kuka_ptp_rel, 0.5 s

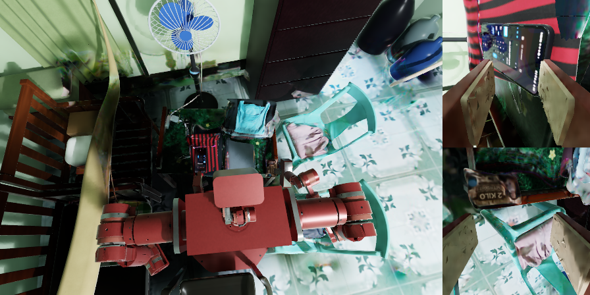R joints 88 -71 -104 -118 6 85 -64, 282 -317 212, 48 -4 -88, 87 -8 48, 51. L joints 96 93 -32 -53 91 49 -29, 313 157 96, 88 -8 -47, -47 -1 -88, 28. Camera -35 42 1453, 36 -2 -93, -9 -100 -1

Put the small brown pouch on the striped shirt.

R: GRIP(50.2)
L: PTP_REL {A1 0.90, A2 -4.51, A3 1.57, A4 -6.19, A5 -1.67, A6 0.36, A7 2.94}
